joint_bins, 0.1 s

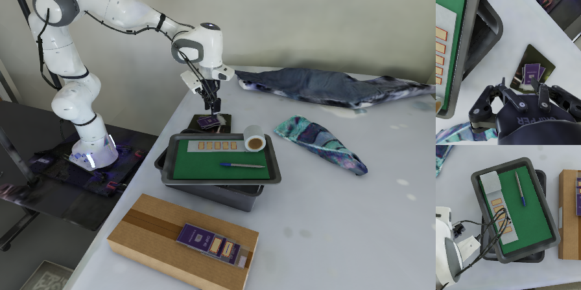R joints 17 -3 4 -127 0 123 -23, 483 183 137, -2 -1 -100, -68 73 1, 70. Camera 805 -671 714, -25 73 -64, 95 32 0

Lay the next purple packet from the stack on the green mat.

130 131 130 127 128 132 131 201
